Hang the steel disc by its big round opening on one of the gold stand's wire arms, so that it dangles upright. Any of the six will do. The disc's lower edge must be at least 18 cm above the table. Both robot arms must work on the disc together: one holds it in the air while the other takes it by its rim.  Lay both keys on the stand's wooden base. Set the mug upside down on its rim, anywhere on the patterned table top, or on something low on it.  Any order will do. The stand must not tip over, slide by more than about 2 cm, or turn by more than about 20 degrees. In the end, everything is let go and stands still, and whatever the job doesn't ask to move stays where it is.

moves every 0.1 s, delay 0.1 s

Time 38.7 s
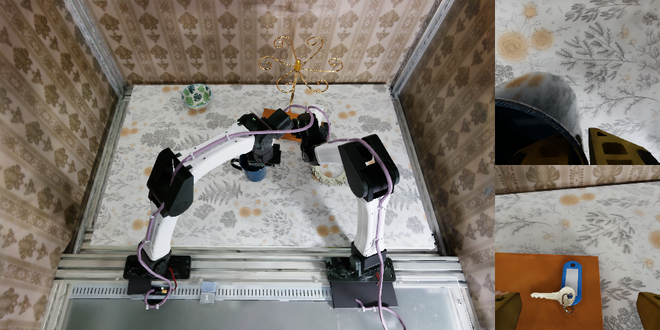C560 R553724421520548585598497479081 L509710371517596524598486489007

R489477464506489509508 L504494498501493482494
R486475465508486510500 L504493499501493481494
R486478478508489509500 L506496502501495485494
R485478478508487508500 L506497501501495485494
R484477475507486508500 L506496500502495484494
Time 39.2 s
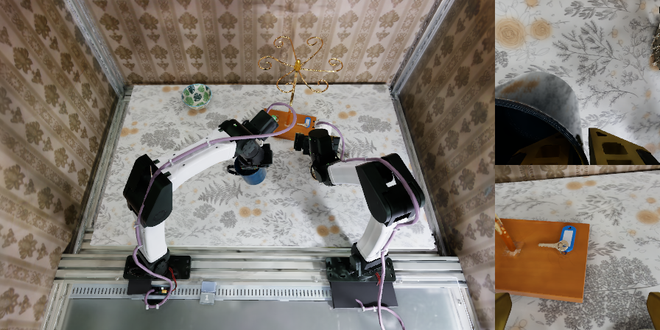C560 R554719404507548587599504490092 L506706368531591526595468498007

R485477465507483509500 L503496497501495483494
R485477476507486507500 L504495500501496485494
R484476476507484507500 L506491501502496483494
R484477474507482507500 L506491500502496481494
R485478468506481507500 L504493497502496481494
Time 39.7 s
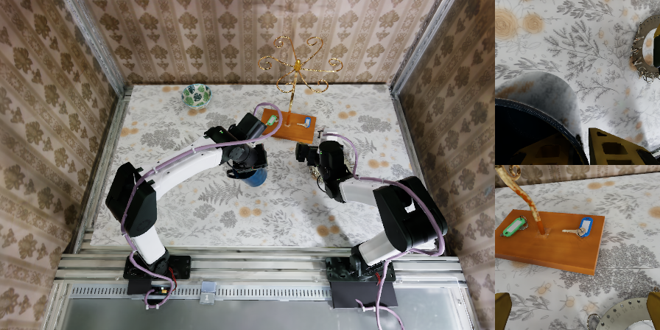C560 R551714390490546588599512505092 L504703365543586528589454504007

R484475466507478508500 L504488497502495478494
R484476466506477508500 L505484497503495475494
R486485471503480505500 L507486499502497478494
R484488469502477504500 L507482498503498476494
R482489466502474504500 L507479497503498474494
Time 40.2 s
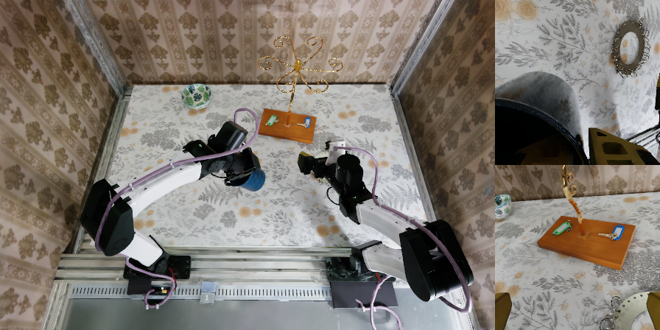C560 R548704379469535588595520526092 L500700361556576531578438511007

R483487460503471505500 L503478493503499471494
R480483458504469505500 L503473492504499469494
R478483457505468505500 L504469492505501467494
R477485456505467504500 L504467491506503467494
R477487455505467504500 L503464490507505467494
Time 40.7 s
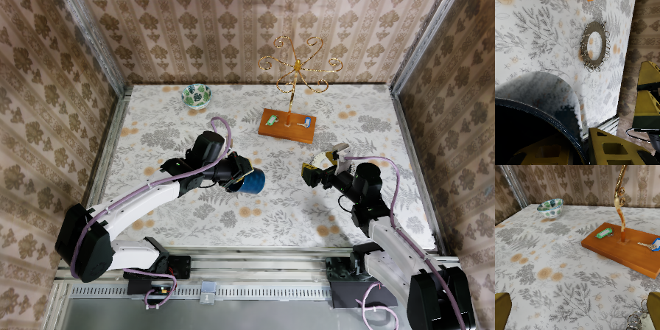C560 R544696366443525578582523553092 L496694355574558535556419515007

R477486455506467504500 L502462488508506467494
R475485456507467504500 L501459486509509467494
R474484458508467503500 L499457483510510467494
R471483462508468503500 L497454481511513469494
R470481466509469503500 L495453478513515470494
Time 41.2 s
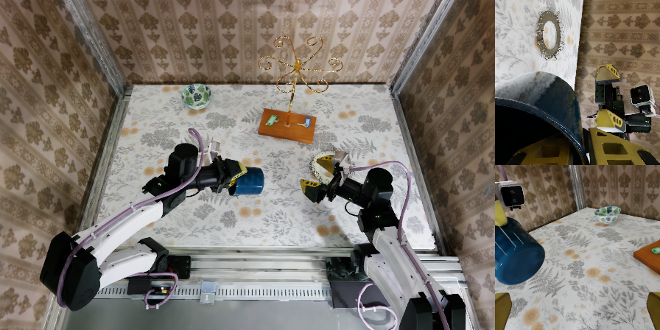C560 R536688351416514553555519581092 L492685349590526534523404512007

R467476471512470503500 L495455478514516474494
R463469475515469504500 L495460477514516477494
R473471485514477503500 L498470482512513484494
R475466491515481504500 L500479487510509489494
R477467493516484504500 L501486491509506493494
